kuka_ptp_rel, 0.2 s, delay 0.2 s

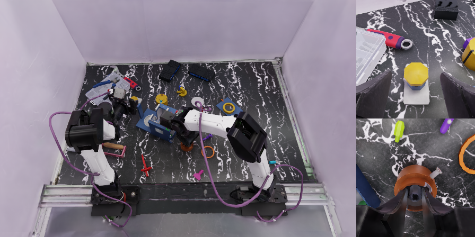R joints 57 118 88 -65 21 104, 229 -5 43, 26 -27 -93, -72 -69 0, 20. L joints 6 109 31 71 26 4, 442 276 82, 93 -34 -12, -34 -94 -1, 66. Camera -178 29 962, 50 1 -87, -1 -100 -1

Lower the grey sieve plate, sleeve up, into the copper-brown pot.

R: PTP_REL {A1 -0.05, A2 -0.18, A3 4.10, A4 -4.40, A5 0.05, A6 -0.04}
R: GRIP(20.3)
L: GRIP(66.1)
